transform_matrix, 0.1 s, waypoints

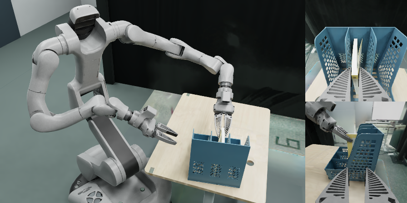R 338 143 191, 66 59 -47, 67 -74 0, 49. L 482 327 205, 50 -59 -63, -77 -64 -1, 21. Base. Camera 1086 -619 1136, -63 53 -56, 64 77 0
right matrix: 0.352 0.667 0.656 0.338 0.311 -0.745 0.590 0.143 0.883 -0.004 -0.470 0.191; gripper: 0.049
left matrix: 0.403 -0.767 0.500 0.482 -0.489 -0.642 -0.591 0.327 0.774 -0.007 -0.634 0.205; gripper: 0.021
base: 0.000 0.000 0.000

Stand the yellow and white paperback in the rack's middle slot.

right matrix: 0.347 0.666 0.661 0.338 0.311 -0.746 0.589 0.143 0.885 0.001 -0.465 0.192; gripper: 0.050
left matrix: 0.403 -0.767 0.500 0.483 -0.489 -0.642 -0.591 0.326 0.774 -0.007 -0.634 0.202; gripper: 0.042
base: 0.000 0.000 0.001
